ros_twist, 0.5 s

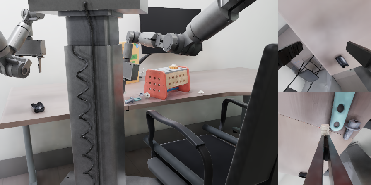R 434 35 55, -4 16 -99, -63 -77 -10, 0. L 411 549 170, -2 2 -100, 4 -100 -2, 96. Camera -810 -273 369, 96 16 -24, 17 -99 -1

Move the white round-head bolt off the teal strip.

right_twist: {linear: {x: -0.045, y: 0.042, z: -0.008}, angular: {x: 0.19, y: -0.19, z: 1.34}}
right_gripper: {position: 0.000}
left_twist: {linear: {x: 0.000, y: 0.000, z: 0.000}, angular: {x: 0.00, y: 0.00, z: 0.00}}
left_gripper: {position: 0.096}
